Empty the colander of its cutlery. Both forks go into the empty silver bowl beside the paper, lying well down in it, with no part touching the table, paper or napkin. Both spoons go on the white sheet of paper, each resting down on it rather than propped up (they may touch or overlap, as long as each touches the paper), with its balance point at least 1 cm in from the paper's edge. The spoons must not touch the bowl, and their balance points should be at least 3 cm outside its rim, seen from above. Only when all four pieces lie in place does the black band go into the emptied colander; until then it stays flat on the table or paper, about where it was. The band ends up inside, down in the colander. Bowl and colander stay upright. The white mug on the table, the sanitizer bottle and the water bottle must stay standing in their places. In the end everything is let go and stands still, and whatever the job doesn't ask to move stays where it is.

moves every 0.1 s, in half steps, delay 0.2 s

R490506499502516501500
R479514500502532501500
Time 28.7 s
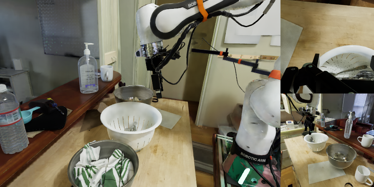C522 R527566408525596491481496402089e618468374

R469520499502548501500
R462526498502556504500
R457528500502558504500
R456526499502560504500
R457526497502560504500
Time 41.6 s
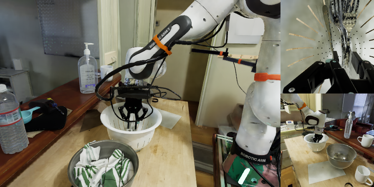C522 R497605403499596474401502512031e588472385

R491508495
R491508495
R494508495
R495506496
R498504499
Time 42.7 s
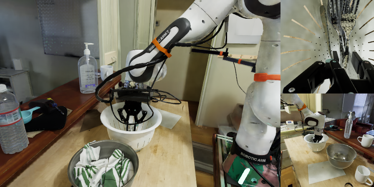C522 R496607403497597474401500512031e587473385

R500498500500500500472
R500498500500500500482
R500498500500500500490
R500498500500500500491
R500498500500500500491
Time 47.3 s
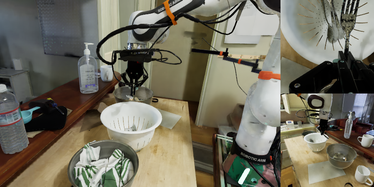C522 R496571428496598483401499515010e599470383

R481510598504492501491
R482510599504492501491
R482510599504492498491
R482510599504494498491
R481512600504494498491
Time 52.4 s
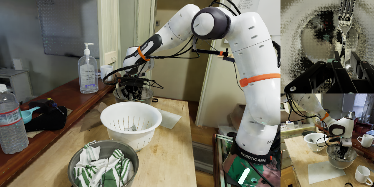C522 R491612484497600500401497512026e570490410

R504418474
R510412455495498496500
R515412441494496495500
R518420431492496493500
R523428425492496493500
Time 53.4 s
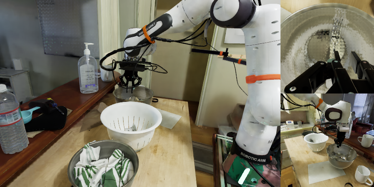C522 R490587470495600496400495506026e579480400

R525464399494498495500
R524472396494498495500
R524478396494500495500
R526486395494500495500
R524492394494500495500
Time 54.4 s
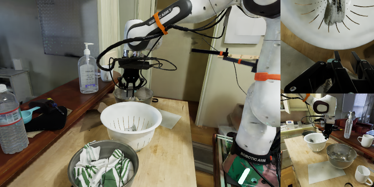C522 R492579433498599488400497496026e592472386

R521516404
R517526408497500497500
R513534413497500497500
R512542417498500499500
R509546420498500499500
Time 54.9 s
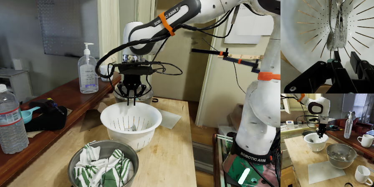C522 R495582417500599485400499492026e596470383

R508556427
R507562434500502500500
R504568453
R501568469
R497564482
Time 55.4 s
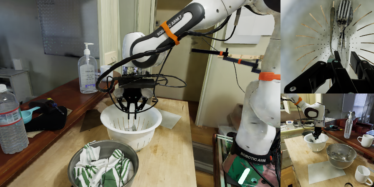C522 R497593401501598482401499489026e595470381

R495546490
R491538492
R491532492
R491530492
R491528492
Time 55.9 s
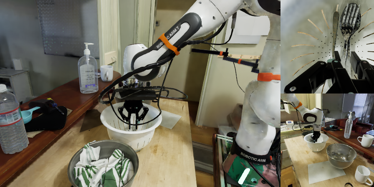C522 R498602399502598482401500489026e592471381

R491526492
R491524492
R491524492
R491524492
R491518492
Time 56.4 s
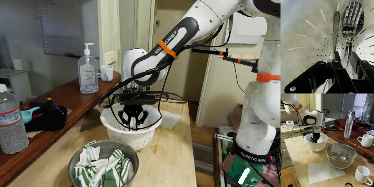C522 R498606399502598483401500489026e589472382

R490514494
R491508495
R491506495
R491504495
R491504495
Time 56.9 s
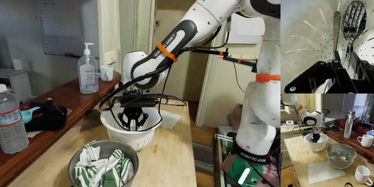C522 R498608398502598483401500489026e588472383

R493504496
R494502498
R496502502
R497500503
R498500506
R498500506
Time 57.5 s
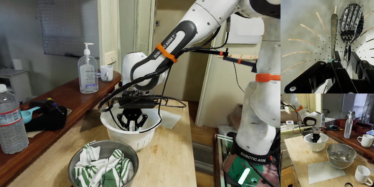C522 R497609397501599483400500491026e587473383

R497498503
R497498503
hold
hold
hold
hold
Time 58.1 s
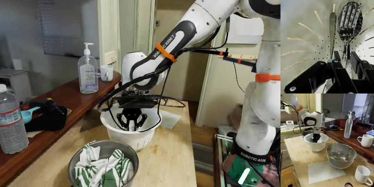C522 R496609398501599483400499491026e587473383

hold
R503500500498498499474
R503500500498498499474
R503500500498498499477
R503500500498498499487
R503498500498498499493
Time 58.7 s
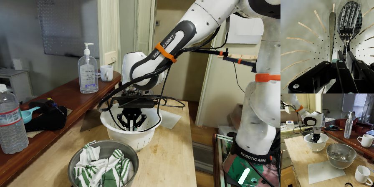C522 R496609398501599483400499491011e587473383

R503498500500498500494
R500496500500498500494
R498492499
R494484500
R492476501
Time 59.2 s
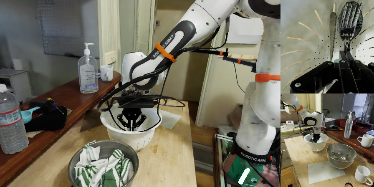C522 R496609398501598483400500491007e587473383

R489462501
R487452502
R492436501
R496424502
R503404503
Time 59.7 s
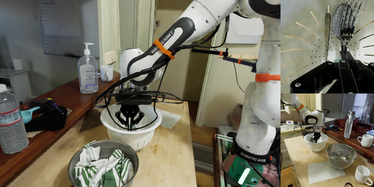C522 R494605397502598482400500490007e588472383

R506388502
R509412502
R511442502503504500494
R511474502504504498494
R511492502504506498494
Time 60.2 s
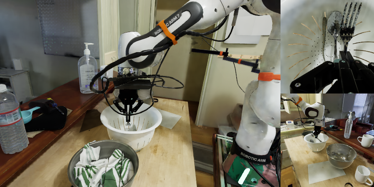C522 R492589398501598481401499489007e594470380

R509498502504506498494
R507498501503506500494
R507498501
R506498500
R506498500
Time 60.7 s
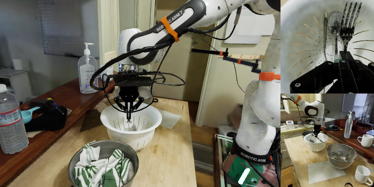C522 R493588398502598482400500490007e596470380

R506498500
R504498498
hold
hold
hold
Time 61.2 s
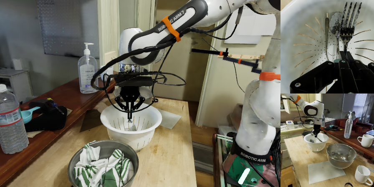C522 R494587398502598482400500491007e597470379

R494502500
R494502500
R494502500
R494502500
R497502500
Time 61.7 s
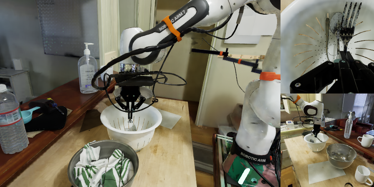C522 R494587398501598483400500491007e597470379

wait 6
R499484502501500498494
R497464503503502500494
R499438513506504500494
R503414521507504498494
R508406536507506498494
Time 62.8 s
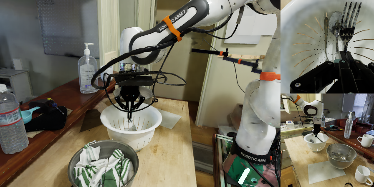C522 R493586398500599484400499492007e598470379

R513406549505506497494
R517424568507506495494
R520442581507508495494
R517462590505508494494
R517476592505506494494
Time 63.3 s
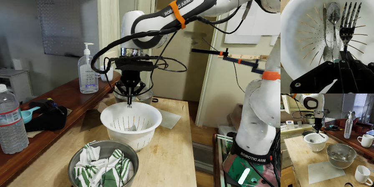C522 R493571408498599489400498495007e603469378

R516484594505506494494
R513490594505504494494
R510494594505502494494
R509496596505502494494
R508498597505500494494
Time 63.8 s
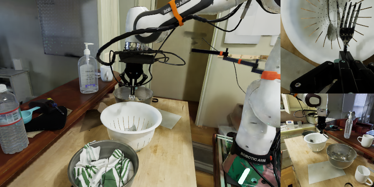C522 R496569423498600494400498502007e603469380

R507498599505500494494
R505498600504500495494
R504496599504502495493
R502498600504502495494
R502500600505502494493
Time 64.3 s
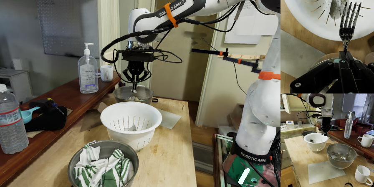C522 R498569442499600498400499506007e599470384

R502508600505500494493
R502516600505500494493
R502530595505500497494
R500540594505502497494
R500556585505502497493
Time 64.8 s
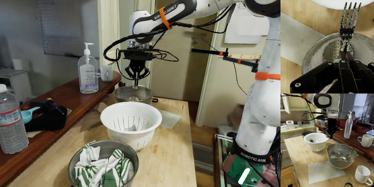C522 R500570457500600502400500510007e594471388

R499566577505502497493
R497576564507500495494
R498582554507500495493
R497586546508502497493
R498590538507504498493
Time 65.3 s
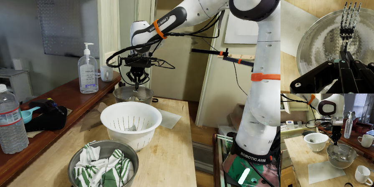C522 R501581470501600506401500513007e588475394

R502592534507506498493
R505594531507506498494
R506588527505504497493
R506578521
R504566517
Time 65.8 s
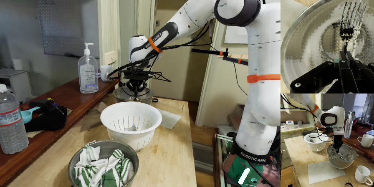C522 R500599476502599511401501516007e580479399

R505542512
R505534510
R505528510
R506528508
R506528508
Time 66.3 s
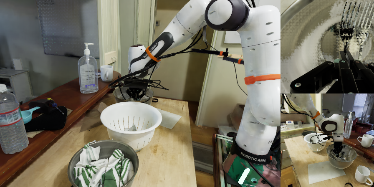C522 R500608477503599512401501516007e575483402

R506528505
R506526505
R506526505
R506524505
R506518505
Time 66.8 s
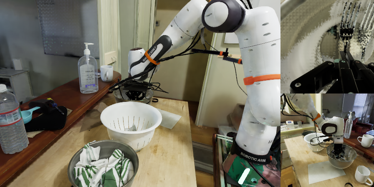C522 R500612477503599512401501516007e574484403

R506512505
R506508505500502500519
R506506505500502500519
R506504505500502500518
R504504501500502500509
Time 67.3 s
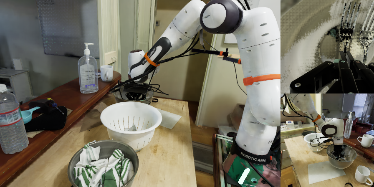C522 R500614478503599512401501516017e573485404

R501504498
R498502496
R498502496
hold
hold
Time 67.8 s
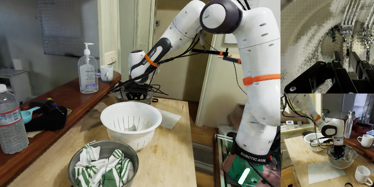C522 R501615478503599512401501517026e573485404

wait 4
R501480498
R500460497
R501432490498498499491
R502408480498498499491
R506396463496496499494
R508392448493492499500
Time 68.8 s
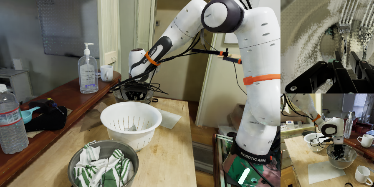C522 R500610478502599513401500517017e575483403

R511398435492490501500
R515406428492488501500
R517416419489486501500
R518422412489484501500
R516428405487484502500
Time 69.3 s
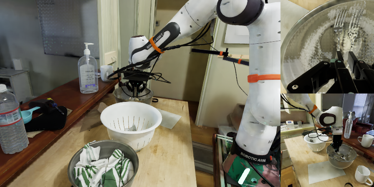C522 R499594472500599512401499514018e583477397

R515434398487486502500
R516442391486486504500
R515448388486486504500
R518458385485486502500
R518466385485484502500
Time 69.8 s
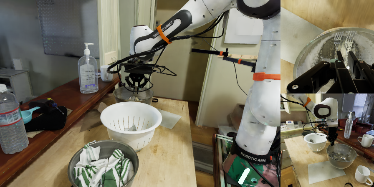C522 R499582457498600509400497506018e593472389

R518474383485484502500
R516480381486484504500
R516484381486486504500
R516486381486486504500
R516488384486486504500
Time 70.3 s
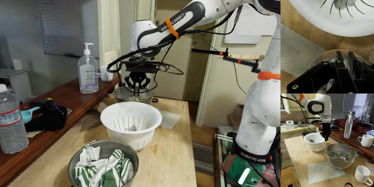C522 R500579441496600505400496500018e600470383

R515490386486486504500
R514502387486486504500
R513512391486486504500
R511532403486486507500
R507546413486488507500
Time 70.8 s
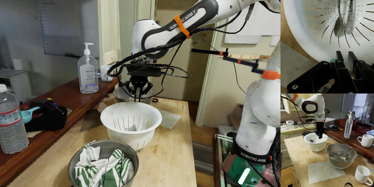C522 R502580420496600499400496492018e606468378

R507562429486488507500
R503572439486486507500
R498580451489488506500
R493586457490488505500
R491562468492492503500
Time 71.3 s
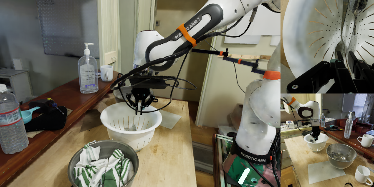C522 R504592409494600494401493486018e605468378

R487558475492494503500
R485550481493496505500
R483548483495496503500
R486536482495496503500
R488532484495498503500
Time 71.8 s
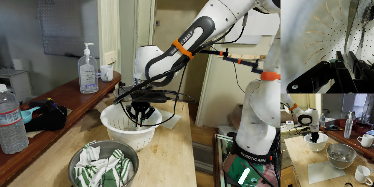C522 R504603406494600493402493484018e599469380

R486528485495498503500
R488526487495498503500
R488522487495498503500
R488520487495498503500
R489518488496496502500
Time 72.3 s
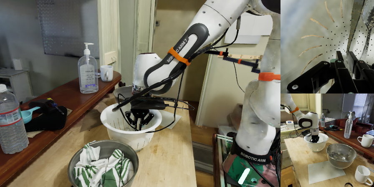C522 R503610405494599492402492484018e594470381

R489522488
R491526486
R492522488
R494516489
R494508492
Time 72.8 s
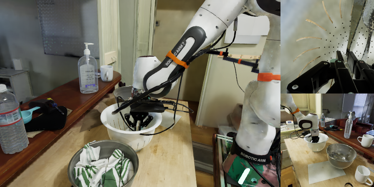C522 R502612404493599492402492484018e592471382

R491500492
R491498492
R491498492
R492498493
R493498496
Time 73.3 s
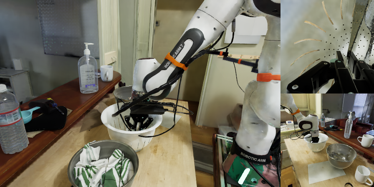C522 R503614404493599492402492483018e590472382

R494498500
R496500502
hold
hold
hold
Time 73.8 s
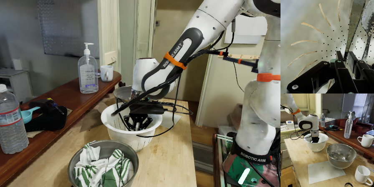C522 R501614403492599491402491482018e590472382

hold
hold
hold
R503498500500500500483
R503498500500500500483
R503498500500500500486
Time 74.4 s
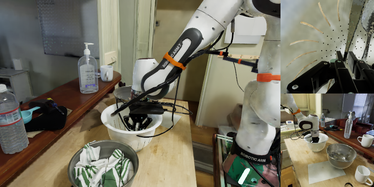C522 R501614403493599490402491482015e590472382

R503498500500500500495
R503498500500500500495
R503498500500500500495
R503494500
R503490500
R504482501
R506472502
R506456502
R507444504
R507430504
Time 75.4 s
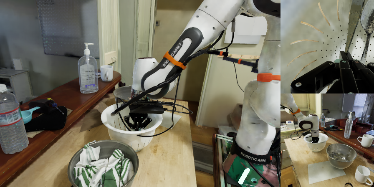C522 R502613403493599490402491483005e591471382

R507422504
R507404504
R508392507
R509416508
R509444511
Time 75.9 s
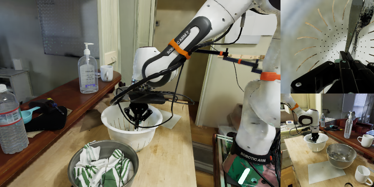C522 R501599402492599488402490482005e599469379

R511474512504504498495
R511494512505504497495
R509500514505504497495
R508500512505504497495
R508500509504504498495
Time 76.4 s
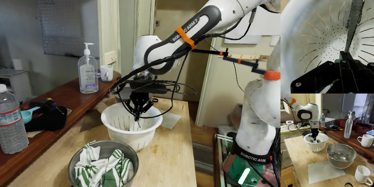C522 R502593402491599488402489481005e605468378

R505500507
R503498503
hold
hold
R503498497
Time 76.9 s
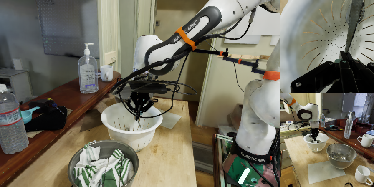C522 R502593404492599490402491483005e605468378

hold
hold
hold
hold
hold
